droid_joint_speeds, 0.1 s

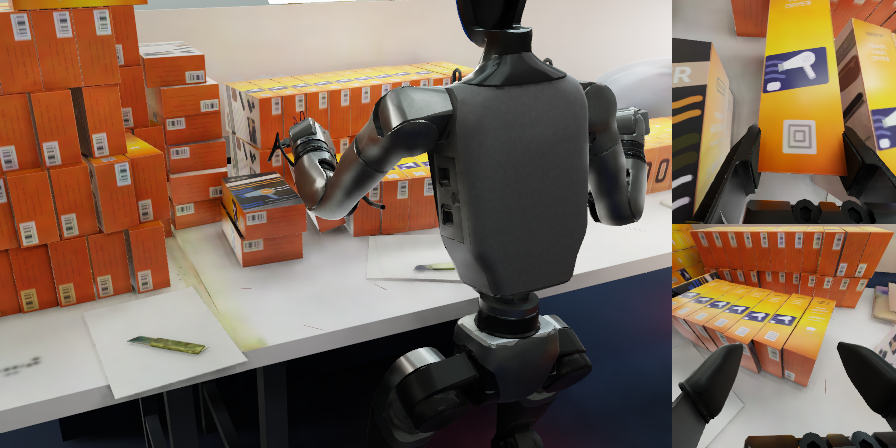R joints -3 -24 -62 -37 6 57 77, 229 -285 185, 90 33 -28, 33 -94 -6, 82. L joints -44 29 0 6 -59 67 21, 383 121 94, 68 -27 -68, -13 -96 25, 49. Camera -752 578 538, 84 -37 -40, -40 -92 0

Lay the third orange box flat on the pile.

[0.00, 0.00, 0.00, 0.00, 0.00, 0.00, 0.00, 0.00, -0.14, 0.02, 0.21, -0.10, -0.22, 0.36, 0.26, 0.92]
